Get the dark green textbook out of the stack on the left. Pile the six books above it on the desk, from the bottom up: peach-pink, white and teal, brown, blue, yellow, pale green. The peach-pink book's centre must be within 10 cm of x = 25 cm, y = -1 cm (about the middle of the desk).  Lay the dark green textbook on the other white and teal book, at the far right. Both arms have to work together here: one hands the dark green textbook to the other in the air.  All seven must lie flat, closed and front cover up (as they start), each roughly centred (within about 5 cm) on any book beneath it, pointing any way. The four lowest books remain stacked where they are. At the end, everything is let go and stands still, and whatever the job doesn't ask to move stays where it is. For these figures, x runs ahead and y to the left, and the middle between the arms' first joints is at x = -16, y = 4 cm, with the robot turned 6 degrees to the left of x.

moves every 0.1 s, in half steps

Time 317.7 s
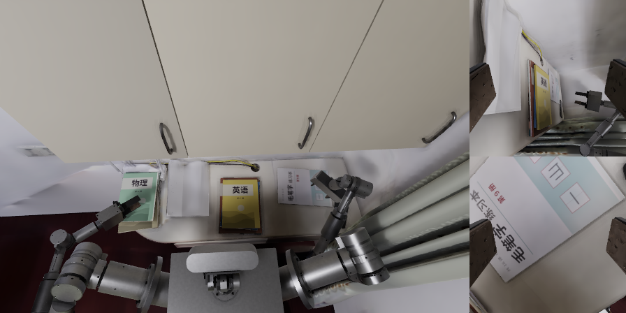C559 R603788374501596529574519435078e587782292 L389777353572522565531405499077e349748215

L336550451471490518500e531518490
L347546437467488512500e529516492
L358544428467484510500e526514493
L380538425470484506500e526512493
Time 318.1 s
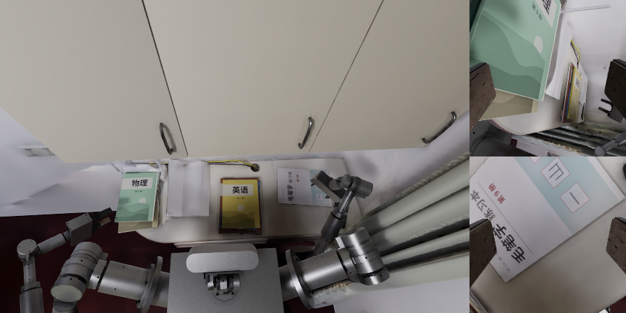C559 R603788374501596529574519435078e587782292 L357787339563545563538411525077e355751213

L410530431476486503500e520510495
L435518448482488501500e516508497
L464510468488492499500e510504499
L489502489e502502500
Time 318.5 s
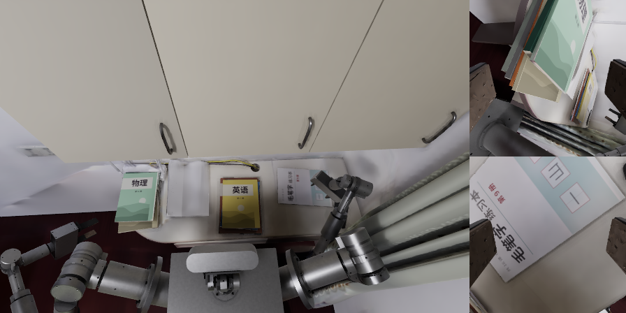C559 R603788374501596529574519435078e587782292 L345791329557554562537416539077e358752212

hold
hold
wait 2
L520548531e511524521
L571640586e535566556
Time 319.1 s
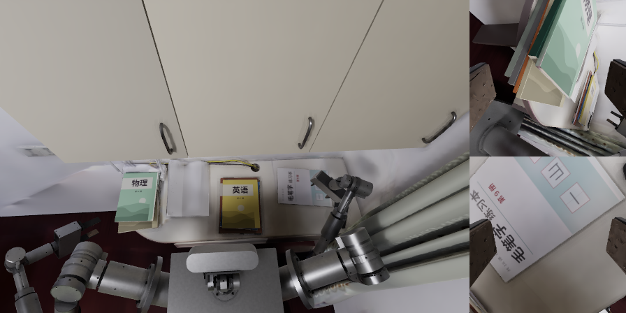C559 R603788374501596529574519435078e587782292 L347800334556554562537416540077e360755215

L595650595e543570562
L561572551e524536533
L515512513
hold
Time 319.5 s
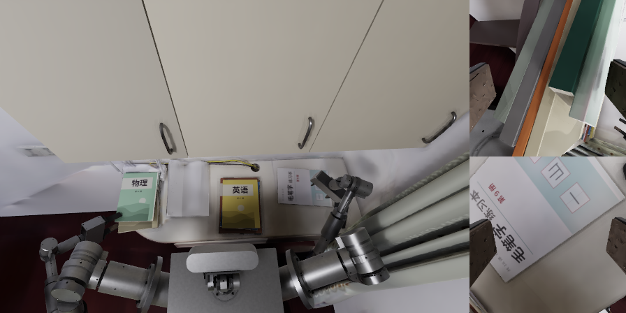C559 R603788374501596529574519435078e587782292 L359815343558553562535415539077e365763222

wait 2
L500502500
L500504500502502500500
L500504500
L500506500
L500504500
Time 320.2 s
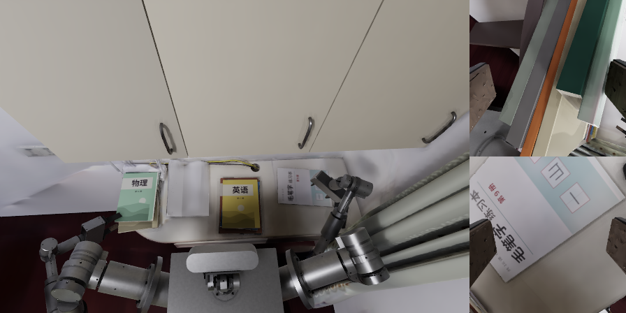C559 R603788374501596529574519435078e587782292 L358816343558553562536415538077e365764222

L500504500
L500506500
L500506500
L500504500
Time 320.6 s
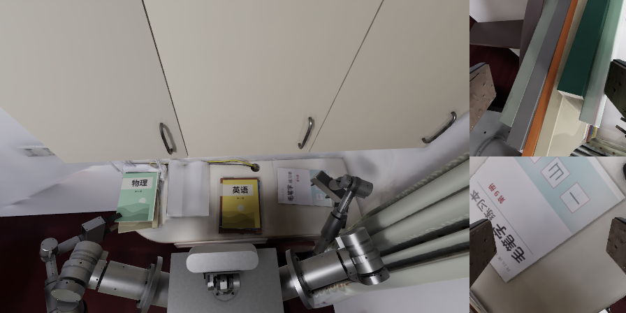C559 R603788374501596529574519435078e587782292 L358816343558552562536415538077e365764222

L500500500
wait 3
L498504498
L494506494
L487502487
L481500481
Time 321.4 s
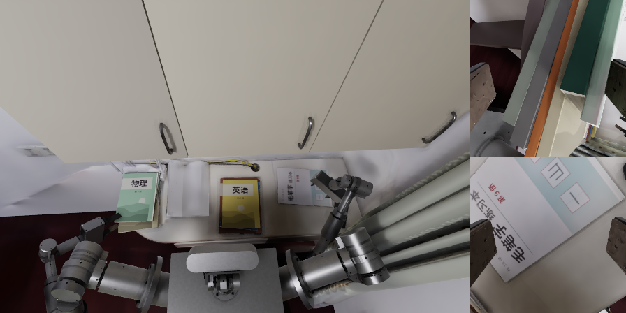C559 R603788374501596529574519435078e587782292 L357816342559551563536414537078e365764222

L479502479
L481502479
L483502483
L483502481
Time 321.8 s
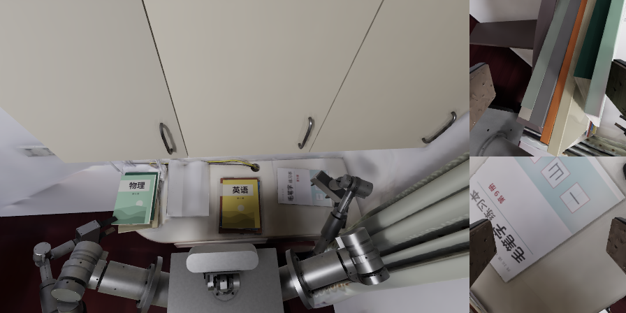C559 R603788374501596529574519435078e587782292 L354816339559551563535414537078e364762221

L483502479
L481500479
L481502479
L483502481
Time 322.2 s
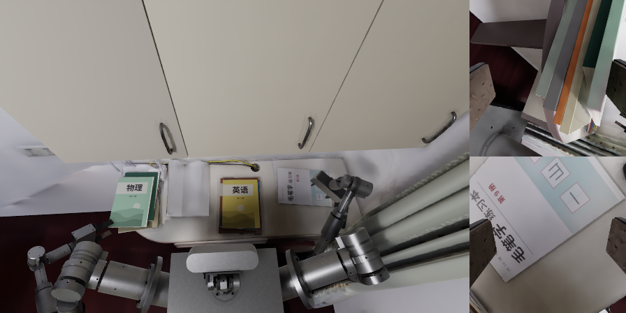C559 R603788374501596529574519435078e587782292 L350816335559551563535414537078e363761220

L498492498511500489500
L509484511523500479500
L513478515527500475500
L513476517528500473500
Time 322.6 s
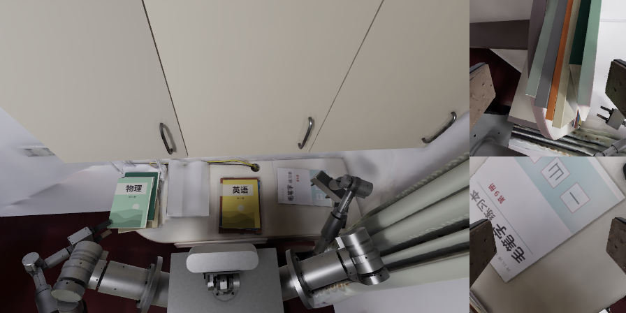C559 R603788374501596529574519435078e587782292 L350813335565533568524406524078e364764223

L513480517527500475500
L515480519527500475500
L515480519528500473500
L513482517527500475500
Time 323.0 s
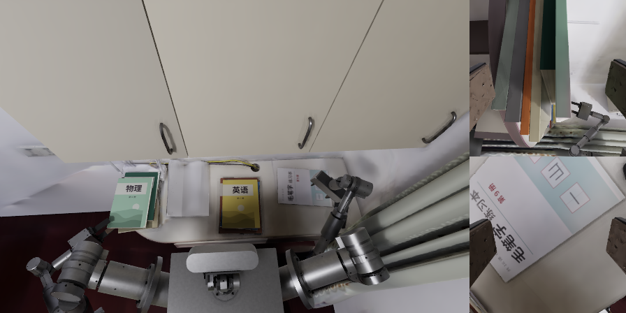C559 R603788374501596529574519435078e587782292 L353810338569506572505400504078e365770231

L507488510515500487500
L502496506
L500498502
hold
hold
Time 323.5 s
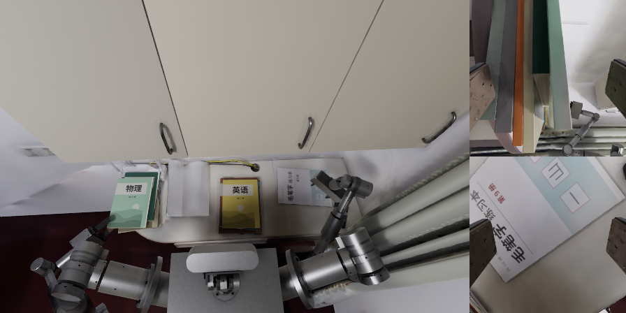C559 R603788374501596529574519435078e587782292 L354809339569500572501400500078e366771233

L500498500500500500460
L500498500500500500460
L500500500500500498460
L500500500500500500460
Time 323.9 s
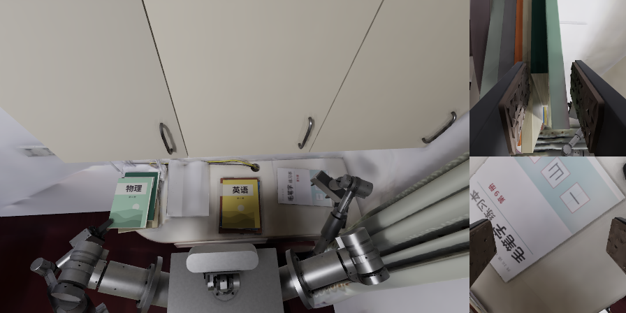C559 R603788374501596529574519435078e587782292 L354809339569500572500400500018e366771233

L500498500502500500472
L500502500500500500493
L500500502500500500493
L500500500500500500492
L512460497
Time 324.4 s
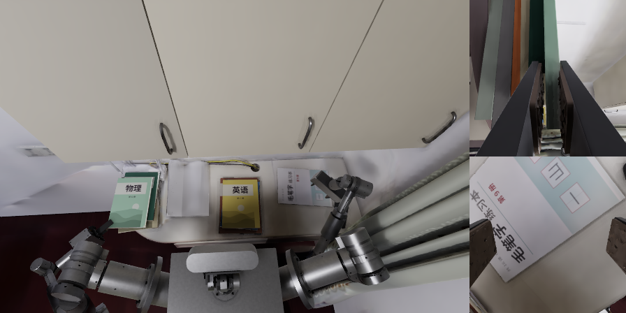C559 R603788374501596529574519435078e587782292 L354807339569500572500400500008e367771232

L524420493
L551418487500506500492
L575430484500510500492
L583432481502512500492
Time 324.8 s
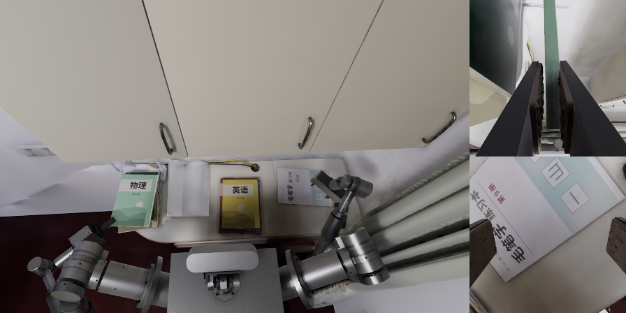C559 R603788374501596529574519435078e587782292 L366791337572501569501400500008e374768224

L579434480500512500492
L581434482500514500492
L579432482500514500492
L583430481500512500493
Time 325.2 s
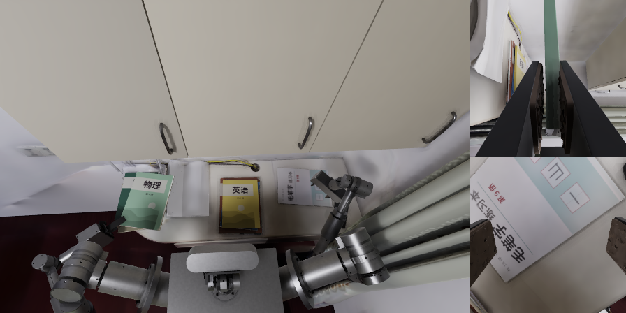C559 R603788374501596529574519435078e587782292 L384776333579501561501400500008e380765218

L581432480500512500493
L545462490500508498493
L512490497
L500500500
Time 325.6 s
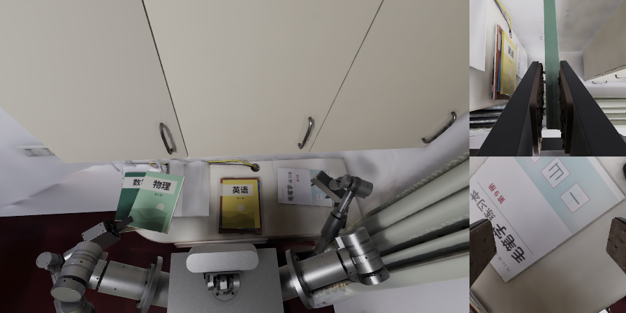C559 R603788374501596529574519435078e587782292 L393770331582500557500400500008e383763215

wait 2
L502498504e500500500
L509494515504498498493e498500500
L520490529508496496493e496500502
L532488542512496495492e492502506
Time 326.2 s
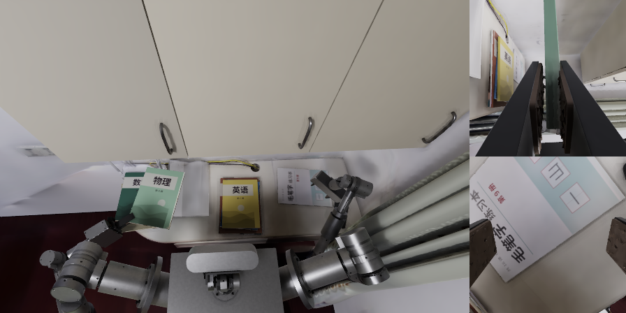C559 R603788374501596529574519435078e587782292 L395768335581497559499400496008e383763215

L543484552514496493493e488504507
L553482561515494491493e485504509
L562484566515492491493e485504509
L572486566513490489493e485504511
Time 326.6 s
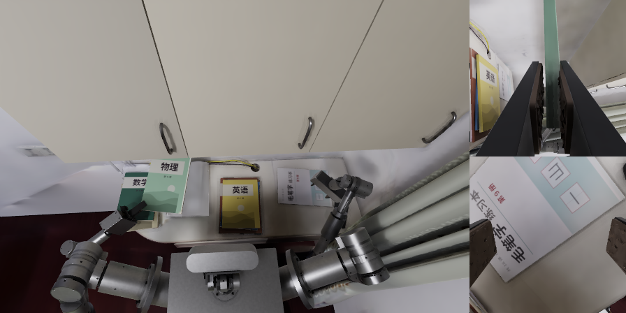C559 R603788374501596529574519435078e587782292 L407765349576484563493401484008e380764218

L579490564509488488493e485504511
L589498561505488490493e485504513
L593508555502488492493e485506515
L604516544498488494493e485506517
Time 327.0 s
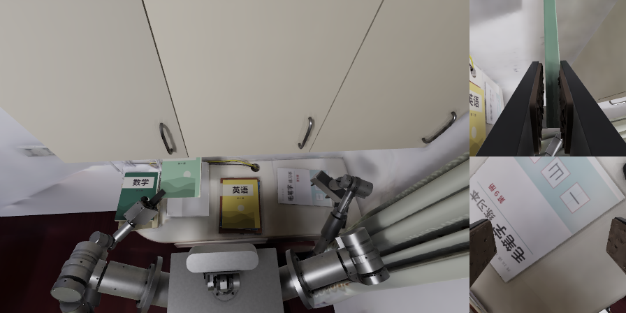C559 R603788374501596529574519435078e587782292 L426766362568477570488403480008e377765221

L608528534492490496493e487506515
L615540520488492499493e487506517
L618548507486492503493e489506515
L621556489484496507493e491504516
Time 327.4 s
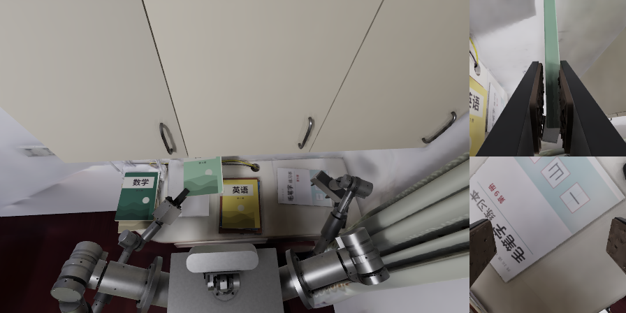C559 R603788374501596529574519435078e587782292 L450775365563485576491401488008e374766224

L622564473479498509493e491504514
L614564460479500513493e493504514
L607564448481504515493e493504512
L597562439483506515493e495504510
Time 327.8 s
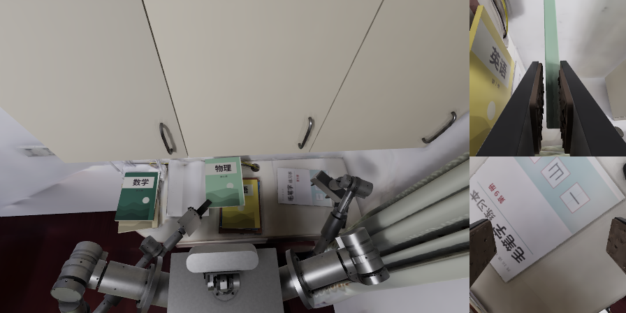C559 R603788374501596529574519435078e587782292 L474790356565503576501400502008e373767227

L586556435483508515493e497504510
L572548438485508513493e498502508
L555538447489508511492e500502506
L542528458491506510492e498502506
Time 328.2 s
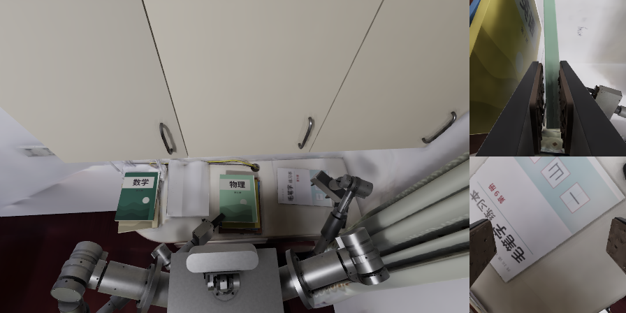C559 R603788374501596529574519435078e587782292 L488800344568517571511401512008e372768228

L523516475496504506492e500502504
L509504490e498500502
hold
hold
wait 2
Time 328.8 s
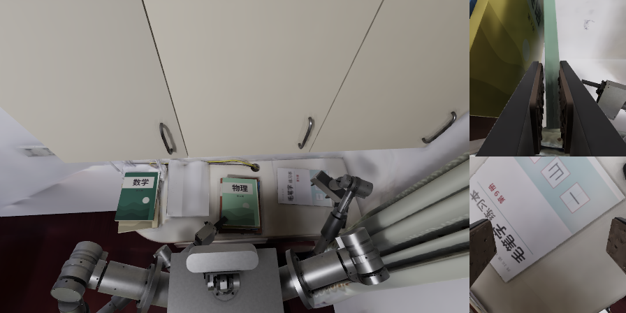C559 R603788374501596529574519435078e587782292 L490801341569519570513402513008e371768230

L502502502494500506540
L504506504487500513540
L506504506487500515540
L504510506487500515532
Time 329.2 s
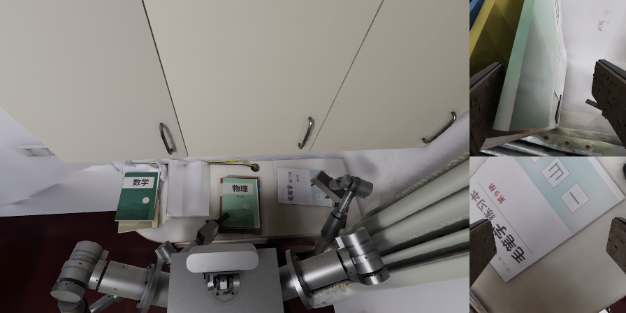C559 R603788374501596529574519435078e587782292 L491802343566531569521405522066e367771239

L506508504487502513519
L506506506485502513500
L508504506485500515500
L506508506487500515500e498518580
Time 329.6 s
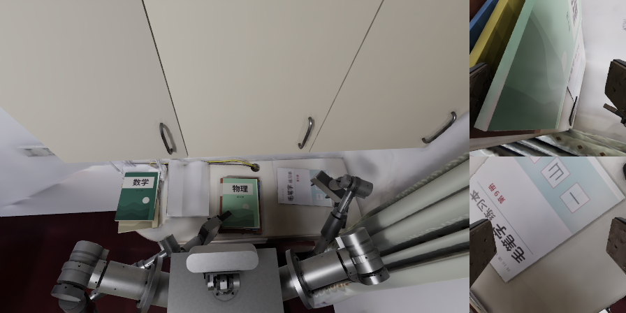C559 R603788374501596529574519435078e587782292 L492804344562545564531411532077e364775252

L496500496494500506500e481504555
L487496485
L479500481
L479500479
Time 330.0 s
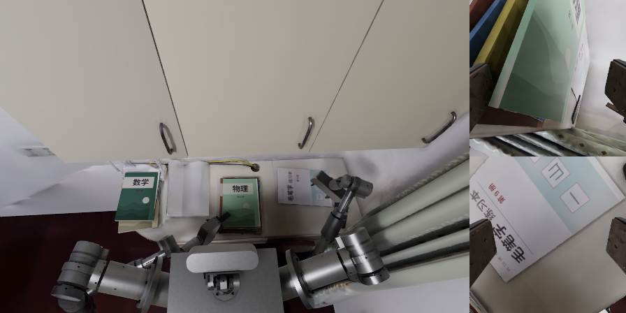C559 R603788374501596529574519435078e587782292 L490803341562547563532412534077e360774256

L479500481e470488502
L479500481e467488508
L479500481
L473482474
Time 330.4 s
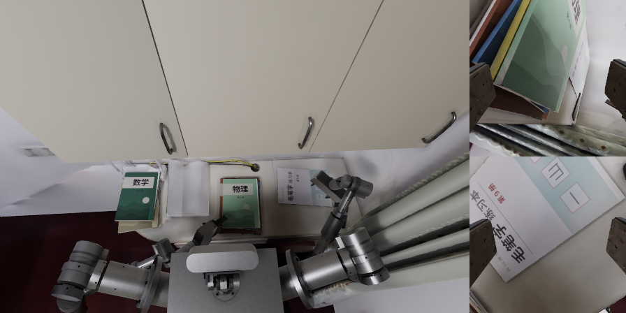C559 R603788374501596529574519435078e587782292 L486801336562546564532411533077e354771255

L468464468
L447450489508500492500
L425446516515500485500e413438475
L415444521517500485500e416426463
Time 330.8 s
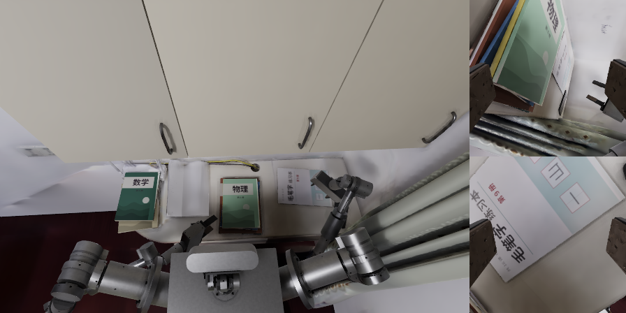C559 R603788374501596529574519435078e587782292 L474790335565537566525407527077e342761247

L415442521519502485500
L415444519519500483500
L413444519519500483500
L413446523519500483500
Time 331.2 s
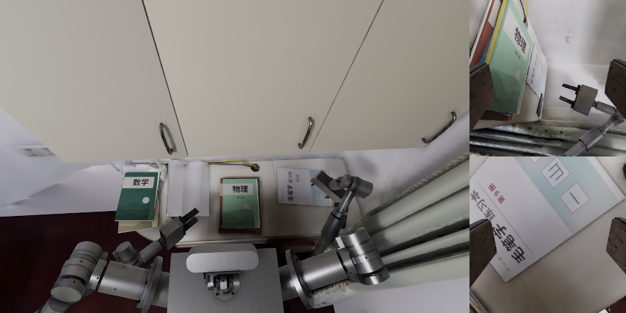C559 R603788374501596529574519435078e587782292 L456776340570517569512401512077e335747231

L417446521517500483500
L447472511509498490500
L484496503
hold
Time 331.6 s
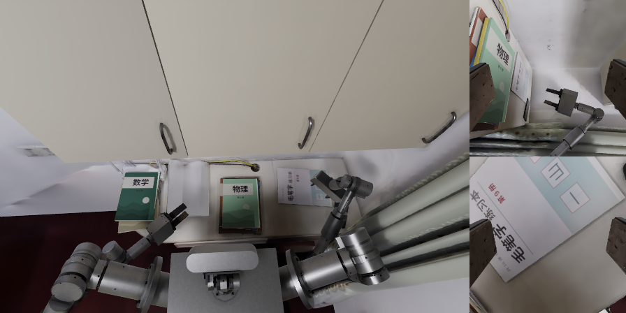C559 R603788374501596529574519435078e587782292 L447771342570508571506400506077e339742220

hold
hold
L494502504e500500498
L481500515506500502500e502502498
L460498530512500505500e506506498
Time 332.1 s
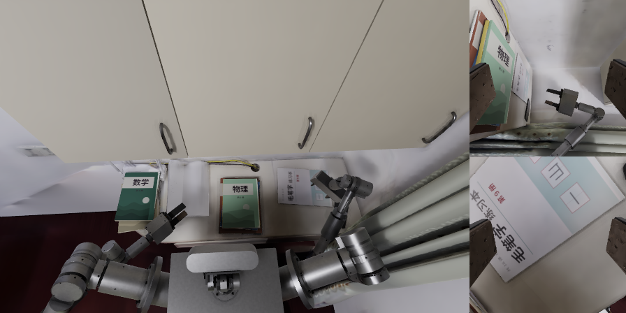C559 R603788374501596529574519435078e587782292 L445771344571507570507400503077e340742219

L440498541514502505500e510508497
L421502546516504509500e512512495
L403506545515504511500e516512495
L382514542511504515500e518514493
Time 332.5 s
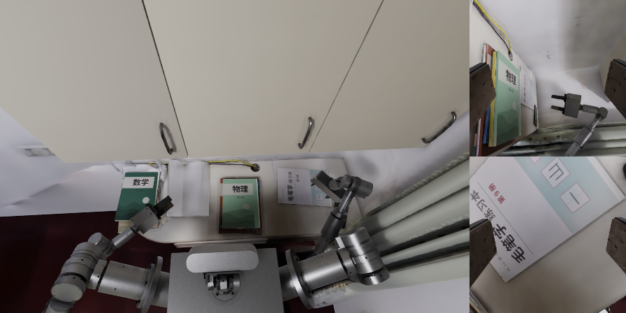C559 R603788374501596529574519435078e587782292 L427772353572505569513401493077e343745218

L366522533505502516500e523516491
L355528518501502516500e525518491
L342536503493500518500e527520491
L330540489487496517500e529520492
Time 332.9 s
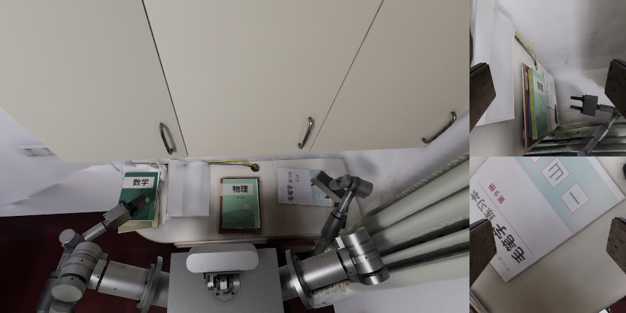C559 R603788374501596529574519435078e587782292 L394778356572515568526403495077e348748216

L332544467481494513500e530522494
L339546449477492509500e532520494
L351544438476490507500e530520496
L372538429474488503500e528518496
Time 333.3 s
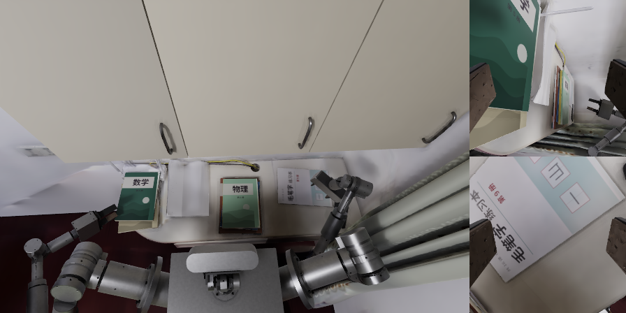C559 R603788374501596529574519435078e587782292 L361788344567532567531406514077e354752215

L394534428474488501500e526514495
L418528431478490499500e522512497
L445520449486492497500e516510499
L470510470492494498500e510506499
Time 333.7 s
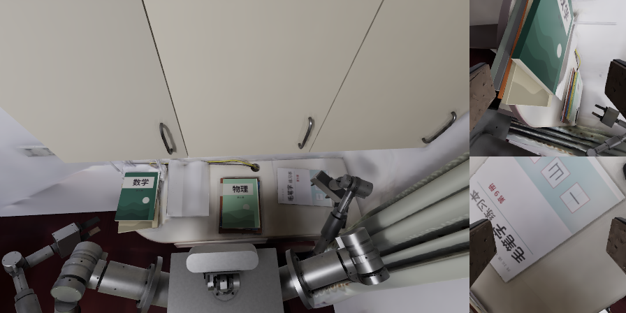C559 R603788374501596529574519435078e587782292 L346793332562541567529409529077e358755214

L489504489e504502500
hold
hold
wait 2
L520550529e509524521
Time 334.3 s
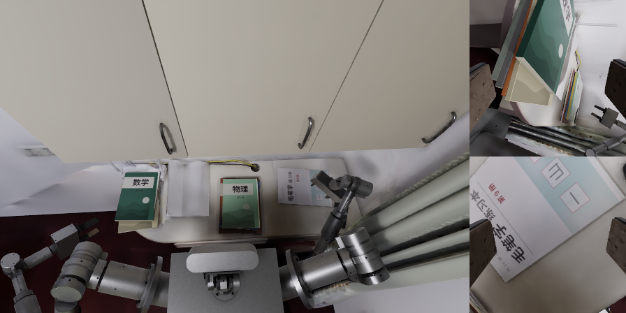C559 R603788374501596529574519435078e587782292 L345795332562541567529409530077e360756216

L571640584e531564560
L597652595e538568568
L555570551e522534535
L515512511
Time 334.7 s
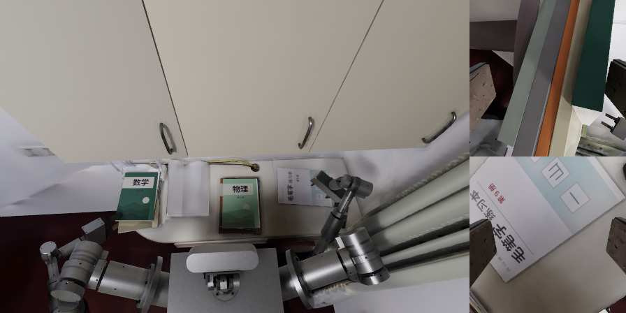C559 R603788374501596529574519435078e587782292 L359818345562541567527409530077e365766225

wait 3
L500502500
L500504500
L500506498
L500506498
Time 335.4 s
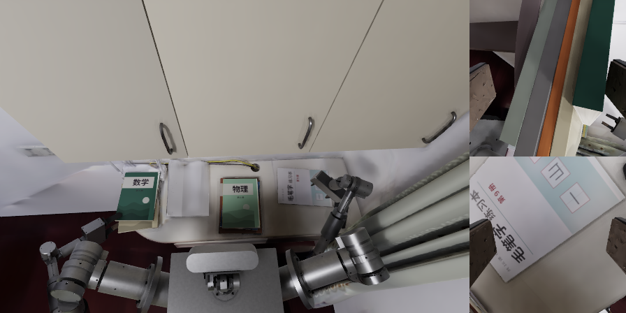C559 R603788374501596529574519435078e587782292 L359818345562541567528409530077e365766225

hold
L500504500
L500506500
L500504502
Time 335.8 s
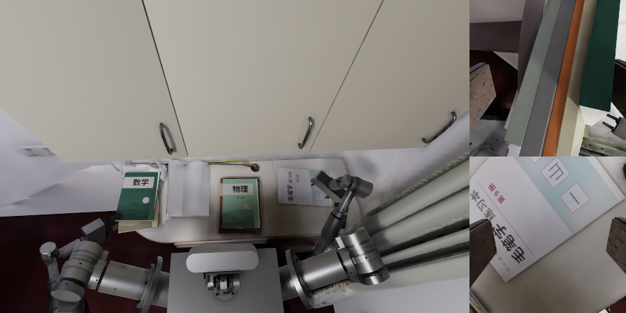C559 R603788374501596529574519435078e587782292 L359818345562540567528409529077e365766225

L500504502
L500500500
L500500500
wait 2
L496504496
L494506494
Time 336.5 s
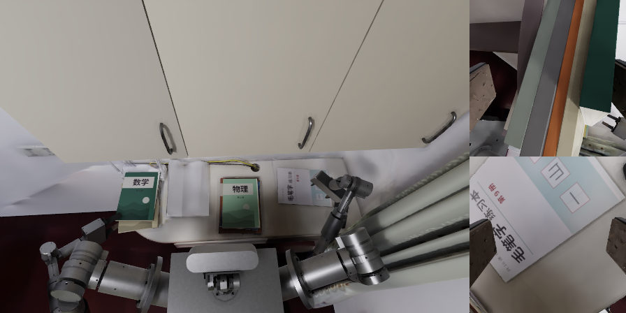C559 R603788374501596529574519435078e587782292 L359818345562540567527408529077e365766225

L489504487
L483502481
L481502479
L481502479
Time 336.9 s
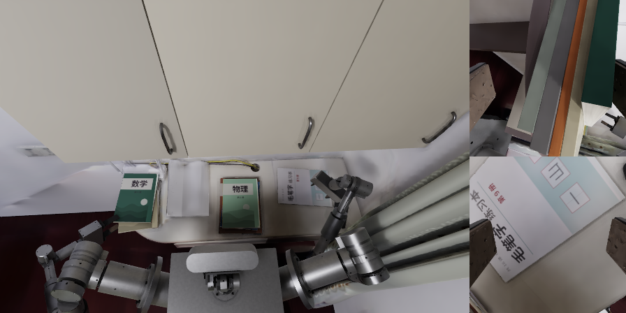C559 R603788374501596529574519435078e587782292 L355819342562539568527408529078e365765224

L479502479
L481502479
L483502481
L485504483
